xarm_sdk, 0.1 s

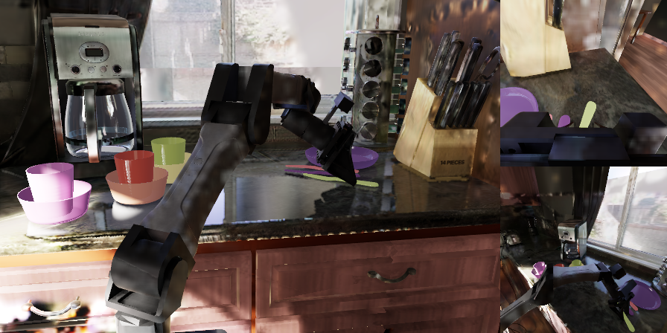R 425 -398 12, -18 -83 -53, -97 23 -2, 40. Camera -456 -73 298, 96 -11 -27, -12 -99 0
arm.set_servo_cartesian([425.5, -398.2, 12.0, -177.8, -57.9, -105.2])
arm.set_gripper_position(458)

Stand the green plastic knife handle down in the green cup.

arm.set_servo_cartesian([425.2, -396.2, 3.1, -179.7, -57.4, -103.5])
arm.set_gripper_position(455)
